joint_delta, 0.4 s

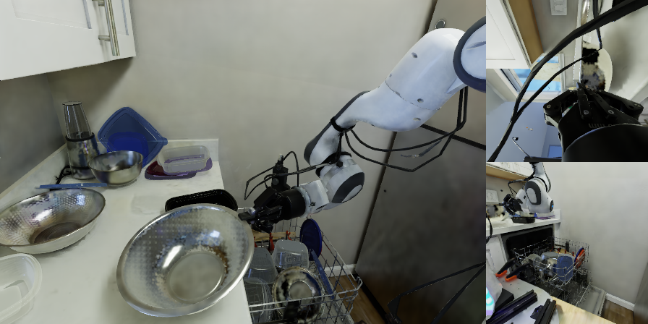R joints 17 13 -2 -140 92 87 117, 356 374 147, -25 97 4, -1 4 -100, 2. Camera -110 522 516, 87 -26 -42, -27 -96 4

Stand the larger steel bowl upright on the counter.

R496581507531514452456498
